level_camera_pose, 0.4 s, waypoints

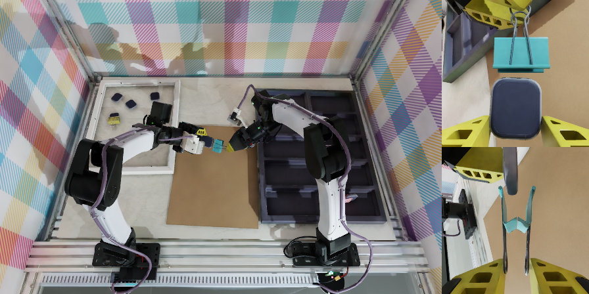R 29 850 493, -78 55 -31, 34 78 53, 17. L -71 853 530, 78 58 22, -25 62 -75, 38. Camera 960, -1 86 51, 100 1 0
R507712373422555469534578553017 L482713382578558522475562425038

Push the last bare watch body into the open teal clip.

R507712373422555469534578553000 L485714381578559521476559423026
